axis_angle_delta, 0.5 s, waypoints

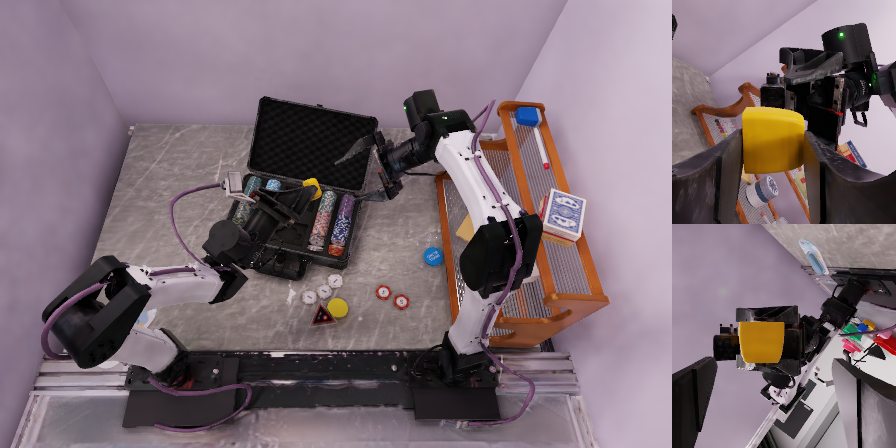R 331 -69 281, 3 77 -63, -70 -43 -56, 80. L 305 23 280, 80 -52 29, -48 -28 83, 39. Camera -187 -1 951, 52 -4 -85, -1 -100 4

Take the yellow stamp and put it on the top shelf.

right position: 0.4 1.6 1.0; rotation: 0.92 0.39 -0.08 6.9; gripper: 7.9
left position: 0.0 -0.8 1.4; rotation: -0.45 -0.80 -0.40 2.5; gripper: 2.8
